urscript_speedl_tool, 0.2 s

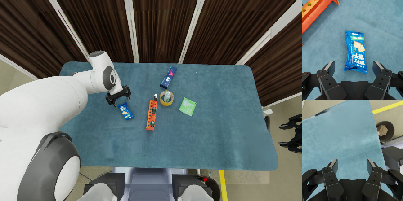R 510 538 52, 0 100 0, -34 0 -94, 58. L -176 768 270, 16 93 -34, -86 -3 -50, 74. Camera 848, 0 94 34, 100 0 0

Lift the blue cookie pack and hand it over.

speedl(in_tool([0.000, 0.000, 0.000, 0.00, 0.00, 0.00]), a=5) # right
rq_move(81) # right
speedl(in_tool([-0.007, 0.006, 0.029, 0.03, -0.02, 0.02]), a=5) # left
rq_move(33) # left
